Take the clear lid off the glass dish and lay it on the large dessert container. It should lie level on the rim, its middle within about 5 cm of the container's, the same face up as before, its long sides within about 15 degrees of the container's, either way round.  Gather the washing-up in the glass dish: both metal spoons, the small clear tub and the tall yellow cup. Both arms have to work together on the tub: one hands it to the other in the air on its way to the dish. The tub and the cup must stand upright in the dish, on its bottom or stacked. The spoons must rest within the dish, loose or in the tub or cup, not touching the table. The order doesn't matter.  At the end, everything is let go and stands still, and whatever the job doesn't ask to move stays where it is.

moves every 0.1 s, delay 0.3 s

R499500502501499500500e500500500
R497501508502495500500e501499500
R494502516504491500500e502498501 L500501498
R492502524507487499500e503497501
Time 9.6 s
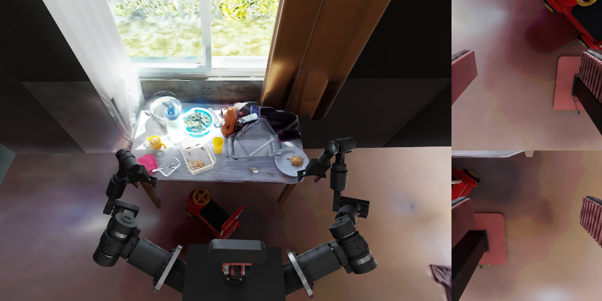C558 R619810388498600501600502497087e645779341 L395808377501600503600499498086e367781338

R489502531509483498500e505495502
R486502536510479498500e506494502
R483502540511476498500e506493502
R480501543512475497500e507493502
R477501544513473496500e508492503
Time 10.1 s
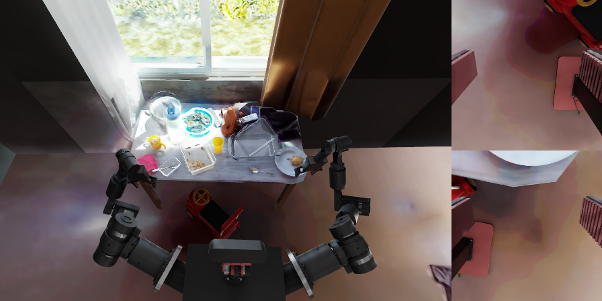C558 R616811402499599514597498525087e647777341 L395808377501600503600499498086e367781338

R474500544514471495500e509491502
R473499544515470493500e509490502
R471498543515470493500e509490502
R470497540515470492500e509489502
R470497536515471492500e510489502
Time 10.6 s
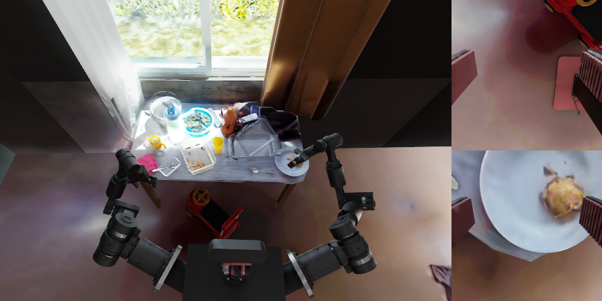C558 R605811427494593537570477568087e651772343 L395808377501600503600499498086e367781338

R470497533515472492500e510489501
R472497528515474491500e509489501
R474497525514476491500e508489501
R476497522513478491500e507490502
R479497517512480492500e507490501
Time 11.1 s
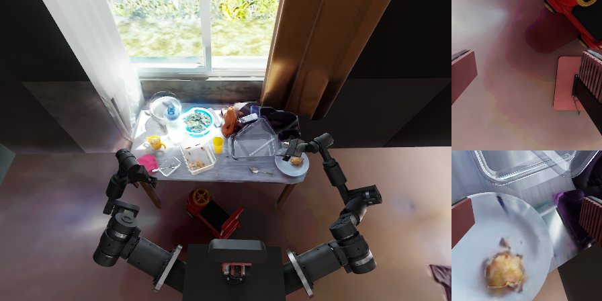C558 R590809447484582556520447583087e656766343 L395808377501600503600499498086e367781338

R481498513511483493500e507492500
R484498511510486493500e505493500
R487498508508489495500e504494501
R490499504505492497500e503496500
R494500501503495498500e502498500
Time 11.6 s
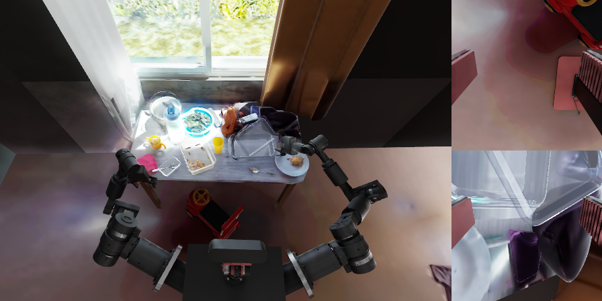C558 R580808456475572565482431570087e660762344 L395808377501600502600499498086e367781338

R497500500e500499500
R498500499
R497501498
R497501498
R498500499
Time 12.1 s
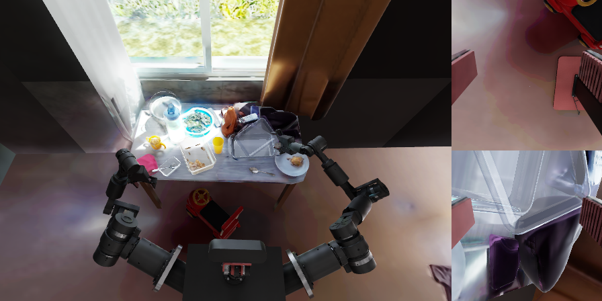C558 R579807459473569567474428564087e660762344 L395808377501600502600499498086e367781338

R499500499
R495512507501499501500e493508499
R487536521503499501500e482523496
R487544520504499501500e479525495
R493526508e490513496
R498508500
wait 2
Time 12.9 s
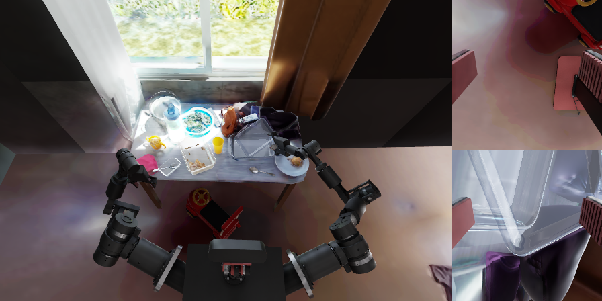C558 R574820464471566569473425560087e656767343 L395808377501600502600499498086e367781338

hold
R499506499500499499500
R498511498
R498511498501499499500
R496510502502497497500
R495511507502496496500
R495508507501497497500
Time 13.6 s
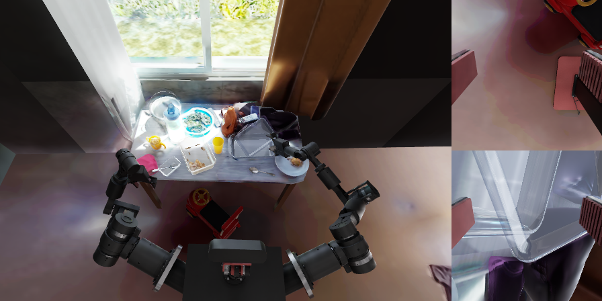C558 R574822465471566570471424559087e654768342 L395808377501600502600499498086e367781338

R495505508502497496500
R495505511503497495500
R495505510502497496500
R494505510502497496500
R494505511502496495500
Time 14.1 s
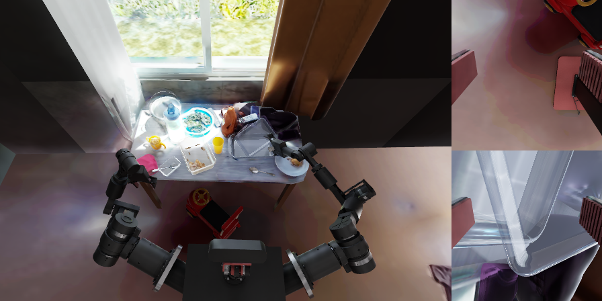C558 R572827469472565570461425554087e651769344 L395808377501600502600499498086e367781338

R495505511502496495500
R495505511502497496500
R494506511502497495500
R495504508501497496500
R498501504
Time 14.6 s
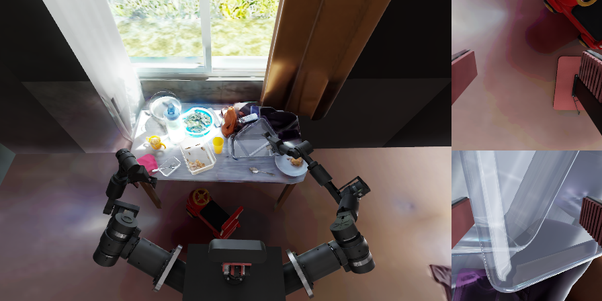C558 R570829474473565571451427548087e646768347 L395808377501600502600499498086e367781338

hold
R498494502504502504500
R496488503508504508500
R497489503508503508500
R499491496510499503495
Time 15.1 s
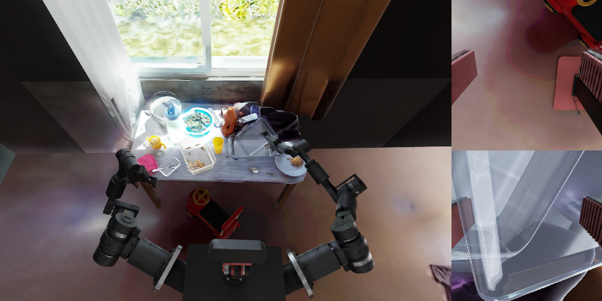C558 R568829477473563573450426545087e644769347 L395808377501600502600499498086e367781338

R501492490513497500495
R502495489512497499495
R502496488513498500492
R502495488515498501492
R502499490510499500492
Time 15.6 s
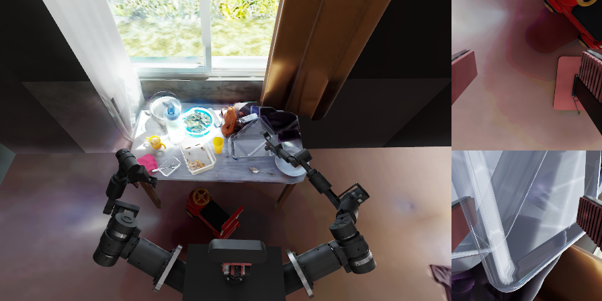C558 R567823476469546583454416529082e648777338 L395808377501600502600499498086e367781338

R501497491509500503492
R499492492514500506492
R499495492515500507492
R501499492515500506492
R498498493512500505492
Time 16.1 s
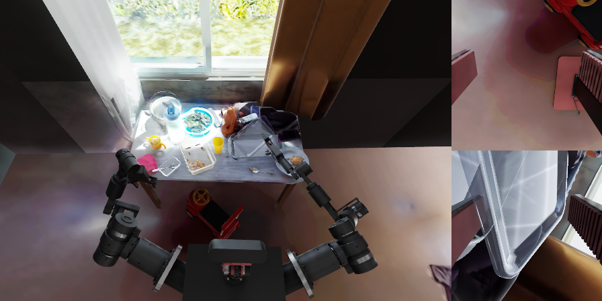C558 R567819471466522591457410506066e645789324 L395808377501600502600499498086e367781338

R496497495510501505492
R495492497506501503492
R496490498501500502492
R498492499500500501492
R500491498498500503492
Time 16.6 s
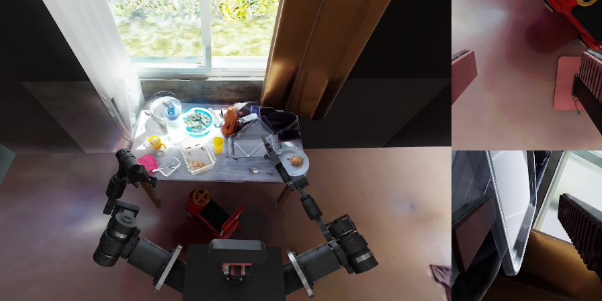C558 R564817468465500594464407487054e634799312 L395808377501600502600499498086e367781338

R501488497497500507492
R501485497497500508492
R502488498497500507492
R502488498497500507492
R502487497496500508492
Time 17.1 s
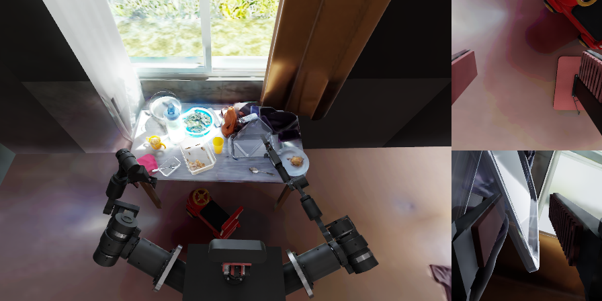C558 R564810467464500593473404490039e635799311 L395808377501600502600499498086e367781338

R502486497496500508492
R501487497497500507492
R501487497498500507492
R502487497497500508492
R502486498496500509492
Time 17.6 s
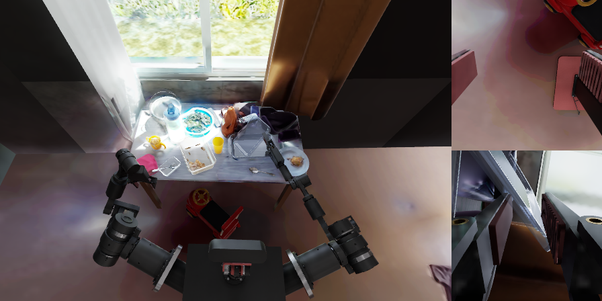C558 R565804466465500593487401495023e638799310 L395808377501600502600499498086e367781338

R502488498497500508492
R501494499499500503493
R501499499500500501494
R500499500500500500495
R500500500500500500495
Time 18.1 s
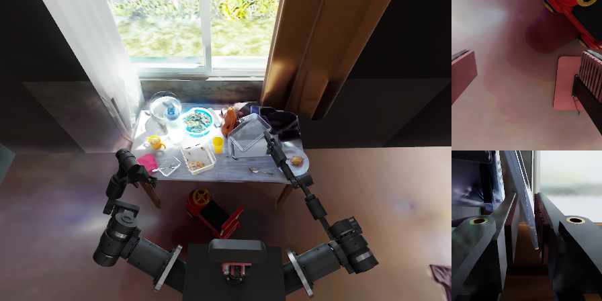C558 R565798464465500593499400500012e640798309 L395808377501600502600499498086e367781338

R500499500500500500495
R500501500499500500495
R500500500500500500495
R500499500500500500506
hold
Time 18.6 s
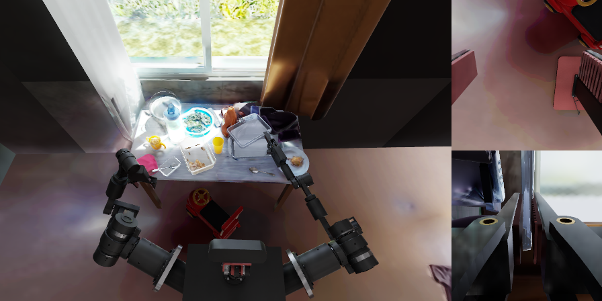C558 R566798464465500594499400500007e640798309 L395808377501600502600499498086e367781338

hold
hold
hold
L500500502e500500500
L498500506502499502500e499499501
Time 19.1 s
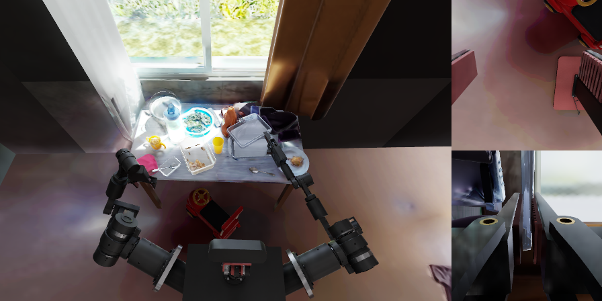C558 R565798464465500593499400500007e640798309 L395808377501600502600499498086e367781338

L496501511504498504500e497498500
L494500517506498505500e496496501
L492500523507497507500e495495501
L490499529509496508500e494493502
L487497534512497510500e493493501
L485495539514498512500e492492501
L484491543515499513500e492490502
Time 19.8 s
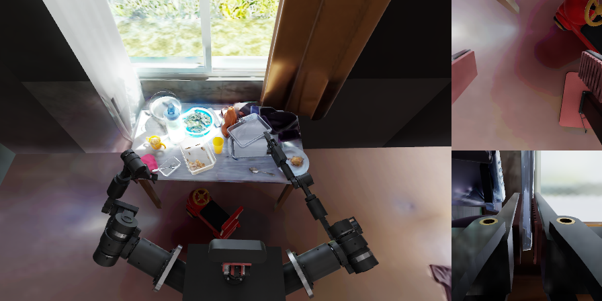C558 R565798464465500593499400500007e640798309 L392808388491598515600509503086e365779339

L483486546517500514500e491490502
L485481548518501516500e491489502
L488476549519504517500e491489503
L492470550521507518500e490489501
L499465549522509519500e491489501
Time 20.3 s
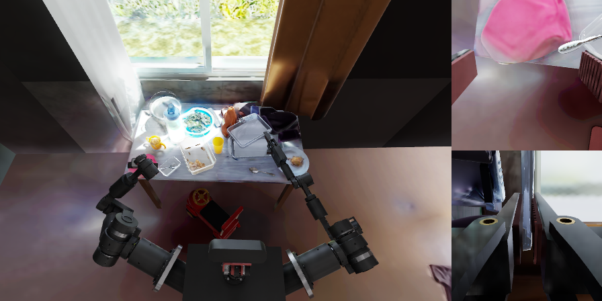C558 R565798464465500593499400500007e640798309 L385802411468585543595530511086e361774340

L508461546521511520500e492488501
L518459542521514520500e492488502
L529458536520517521500e491489500
L541461528519519522500e492489500
L552466520518521521500e492489500
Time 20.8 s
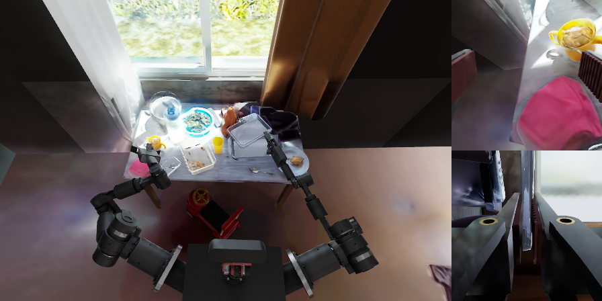C558 R565798464465500593499400500007e640798309 L388782437457546578583555512086e357769341

L562474510516523522500e492489499
L569483499514524522500e492490499
L574494489512525521500e492491499
L575503479511526521500e492491498
L574514470509526521500e493492498
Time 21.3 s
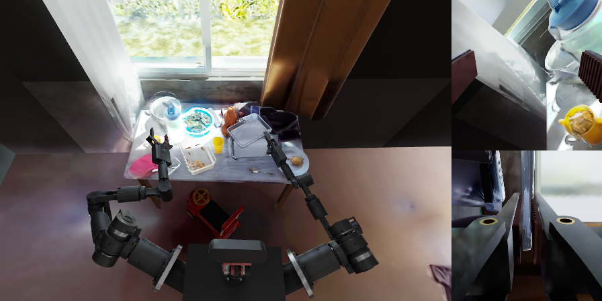C558 R565798464465500593499400500007e640798309 L418765444484504599560580506086e353763341

L570523462507525519500e494493499
L564530455506523518500e495494499
L556535451505522517500e496494499
L548538449503521515500e494494498
L539537449502519514500e494494498
